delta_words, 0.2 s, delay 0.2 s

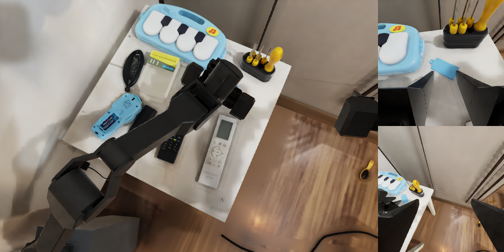R 332 462 173, 9 63 78, 99 -1 -11, 86. L 94 713 312, 36 71 60, 84 3 -54, 36. Camera 762, 0 96 26, 100 0 0

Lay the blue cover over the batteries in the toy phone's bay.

R right 0 tipaway 0 L right 14 down 8 away 2 tipaway 1 close 1
